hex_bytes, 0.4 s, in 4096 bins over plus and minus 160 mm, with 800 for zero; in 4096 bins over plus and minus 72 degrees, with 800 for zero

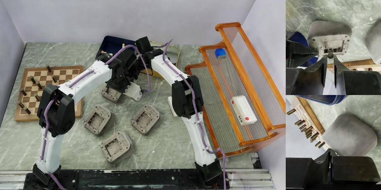R -72 888 628, -72 69 10, 62 70 -37, 0. L -76 861 560, 14 97 20, -48 24 -84, 14. Camera 968, 4 86 51, 100 -5 0

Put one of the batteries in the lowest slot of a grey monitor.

800800800800800800FFF8077FF8047FA801808FFF
